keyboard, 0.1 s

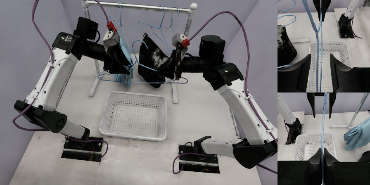R 83 442 395, -97 18 15, 16 1 99, 4. L -34 443 413, 96 24 -14, -14 -2 -99, 38. Camera 846, 2 83 55, 100 -2 0

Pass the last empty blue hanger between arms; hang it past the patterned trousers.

R> d7 r1 s2 e2 l1 x4 L> a1 r9 w1 q1 l1 z13
